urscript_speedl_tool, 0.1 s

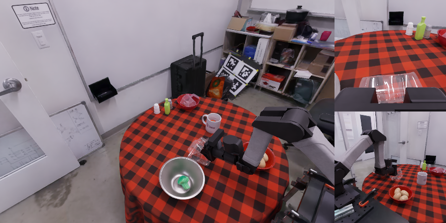R 141 701 535, -69 30 66, 68 -4 73, 8. Camera 761, -3 63 78, 100 5 0

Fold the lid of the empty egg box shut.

speedl(in_tool([-0.020, -0.003, -0.007, 0.01, -0.05, 0.03]), a=5)
rq_move(166)
